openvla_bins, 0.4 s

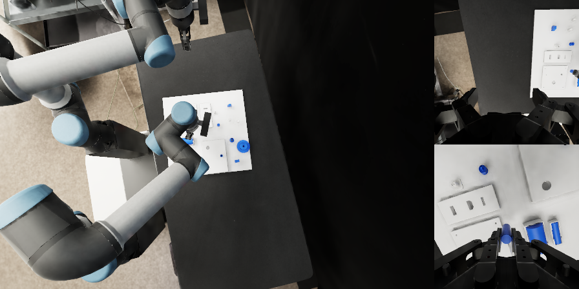R -106 -76 1018, 0 9 100, -20 98 -9, 15. L -108 -384 821, 0 9 100, 10 99 -9, 85. Camera 1081, 0 -10 -100

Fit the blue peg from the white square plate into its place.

95 99 133 128 124 89 0 128 128 128 128 128 128 255
